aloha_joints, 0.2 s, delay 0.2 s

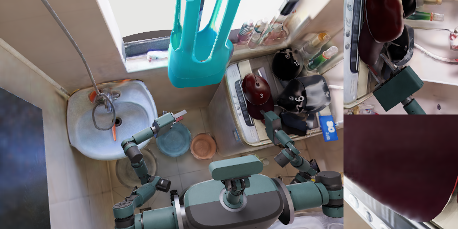R joints 135 -78 45 134 -10 -103 -59, 371 -327 889, 71 5 -70, -68 -19 -70, 55. L joints -131 -111 109 -138 -37 96 -65, 411 105 1051, 35 -91 -23, 11 -20 97, 60. Camera 158 193 2127, 24 -4 -97, -17 -99 0
[-2.282, -1.939, 1.909, -2.409, -0.643, 1.672, -1.137, 0.70, 2.361, -1.359, 0.788, 2.343, -0.174, -1.802, -1.032, 0.64]

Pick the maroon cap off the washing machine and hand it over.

[-2.282, -1.939, 1.909, -2.409, -0.643, 1.672, -1.137, 0.69, 2.374, -1.361, 0.801, 2.324, -0.156, -1.788, -1.034, 0.64]
